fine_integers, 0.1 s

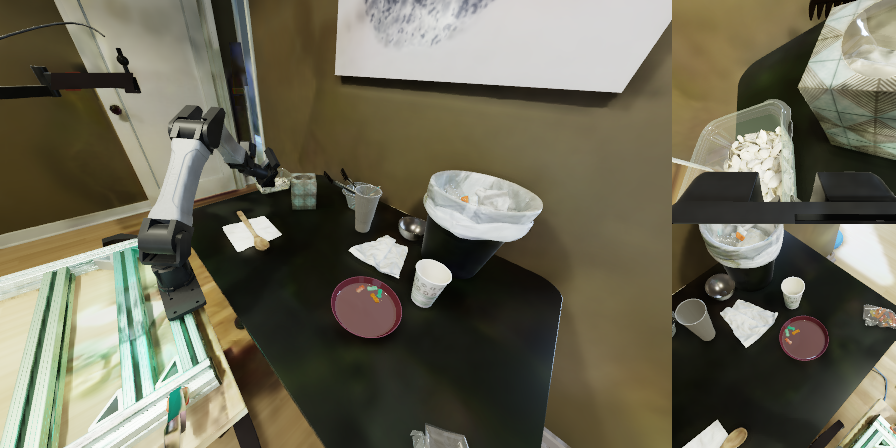R 448 417 72, 84 16 -52, -11 -88 -45, 9. Camera 34 -481 514, 57 60 -56, 76 -65 6
44770,41691,7193,-24243,4493,-12838,869

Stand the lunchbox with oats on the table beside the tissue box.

45372,41463,5926,-24340,4428,-12759,340
